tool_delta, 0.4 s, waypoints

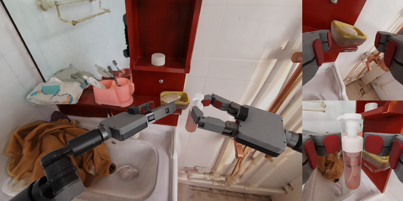R 154 339 397, -85 -1 52, 52 2 85, 13. L 50 415 479, 71 17 69, 68 -41 -60, 106. Base. Camera 475, 0 63 78, 100 0 0

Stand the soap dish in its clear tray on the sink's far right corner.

R500500500500500500488 L502482496487496515499 B500500500
